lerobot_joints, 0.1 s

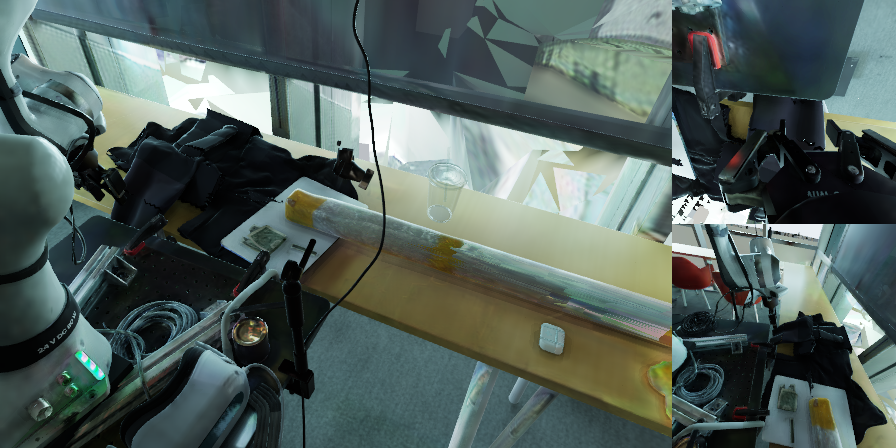R joints 39 22 -3 -144 -61 168 89, 347 283 72, 22 -8 -97, -12 99 -11, 61. Camera -152 -544 745, 66 34 -67, 47 -89 0
{"j1.pos": 39.1, "j2.pos": 22.0, "j3.pos": -2.7, "j4.pos": -144.0, "j5.pos": -61.2, "j6.pos": 168.3, "j7.pos": 89.3, "grip.pos": 69}

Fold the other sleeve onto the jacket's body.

{"j1.pos": 41.3, "j2.pos": 22.1, "j3.pos": -3.3, "j4.pos": -143.6, "j5.pos": -61.8, "j6.pos": 171.2, "j7.pos": 91.5, "grip.pos": 70}
